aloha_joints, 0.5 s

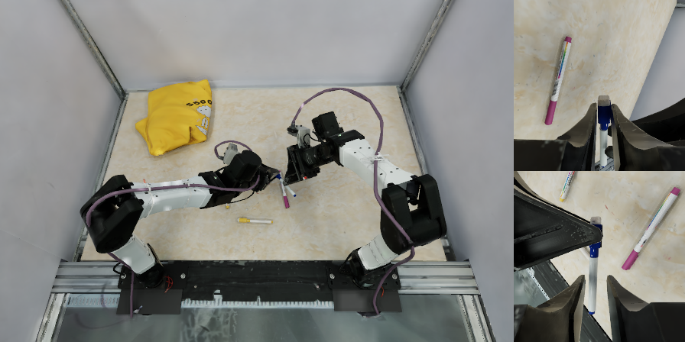R joints 20 86 60 -39 -39 1, 255 -101 124, 10 71 -70, 49 -64 -59, 23. L joints -54 93 53 3 -18 -91, 285 -54 115, 69 -43 -58, 37 -48 79, 12. Camera -186 -51 941, 50 5 -86, 1 -100 -5
[-0.940, 1.628, 0.923, 0.045, -0.318, -1.583, 0.14, 0.346, 1.507, 1.055, -0.673, -0.675, 0.020, 0.26]

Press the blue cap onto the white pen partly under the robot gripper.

[-0.932, 1.634, 0.930, 0.057, -0.325, -1.560, 0.00, 0.269, 1.506, 1.149, -0.847, -0.692, -0.059, 0.27]
